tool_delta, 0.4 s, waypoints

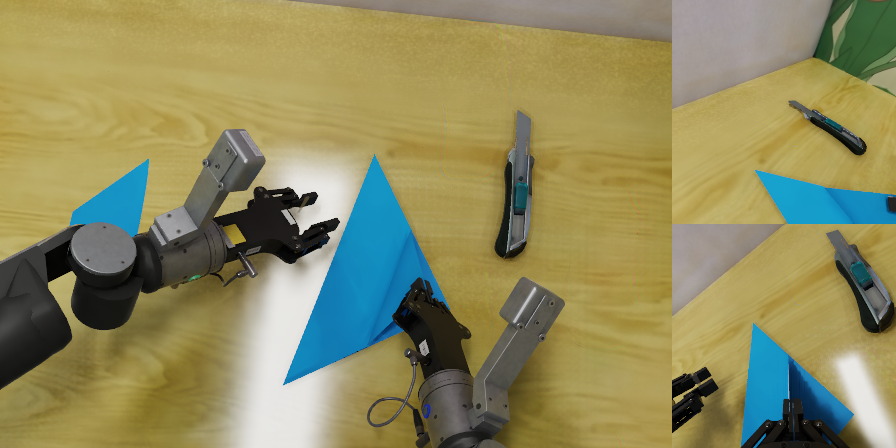R 93 930 166, -13 60 79, 77 56 -30, 0. L -22 927 251, 75 54 37, 54 -19 -82, 35. Camera 981, 0 97 25, 100 0 0

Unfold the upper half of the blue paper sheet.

R519454494500492479499 L537446483491508481501
